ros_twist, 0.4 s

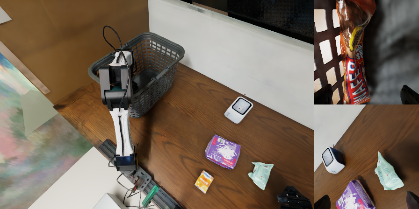R 244 -243 210, 86 1 -51, -35 -71 -61, 74. L 243 516 98, -31 -1 -95, 95 -4 -31, 69. Camera -30 69 755, 44 36 -83, 63 -78 0

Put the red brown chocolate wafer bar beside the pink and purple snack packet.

right_twist: {linear: {x: 0.000, y: 0.000, z: 0.000}, angular: {x: 0.00, y: 0.00, z: 0.00}}
right_gripper: {position: 0.075}
left_twist: {linear: {x: 0.000, y: 0.002, z: 0.000}, angular: {x: 0.01, y: 0.01, z: 0.00}}
left_gripper: {position: 0.070}
